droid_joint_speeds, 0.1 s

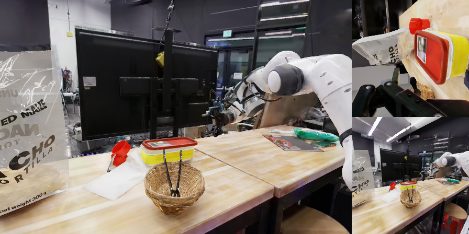R joints -15 39 -20 -84 77 71 143, 651 -71 138, 14 97 -21, -6 -20 -98, 88. Camera -32 604 345, 79 -58 -18, -59 -81 4

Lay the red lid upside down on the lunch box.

[-0.01, -0.02, 0.01, -0.03, 0.01, 0.01, 0.00, 0.00]
